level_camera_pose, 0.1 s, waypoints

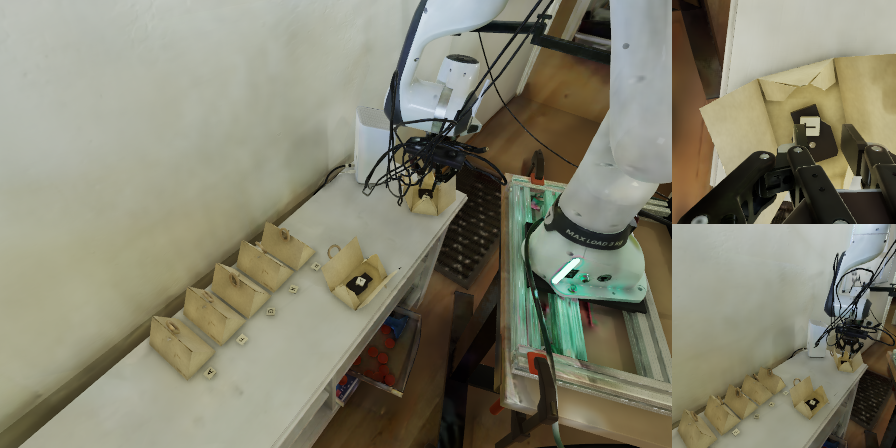R 252 694 763, -2 100 -2, -90 -1 44, 32. Camera 764, 0 75 66, 100 0 0
R563674441498600498410499544032

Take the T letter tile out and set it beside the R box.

R564683443500600500410500544032
